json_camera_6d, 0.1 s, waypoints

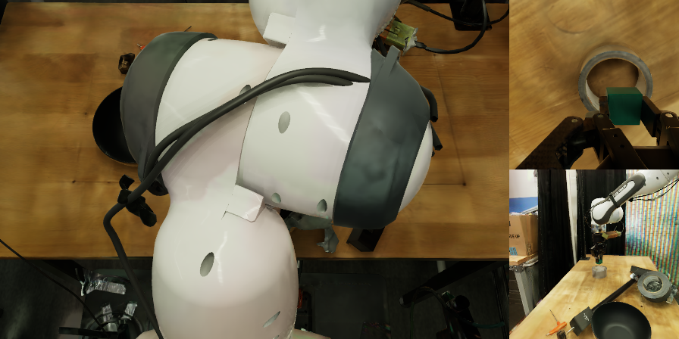R 198 -228 885, -1 42 91, -89 -42 19, 32. Camera 817, 0 -41 -91
{"arm": {"position": [0.198, -0.228, 0.885], "rotation": [-0.462, 0.801, -0.380, -0.887, -0.422, 0.188], "gripper": 0.032}}

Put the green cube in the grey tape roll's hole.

{"arm": {"position": [0.199, -0.210, 0.926], "rotation": [-0.464, 0.808, -0.362, -0.886, -0.422, 0.193], "gripper": 0.000}}
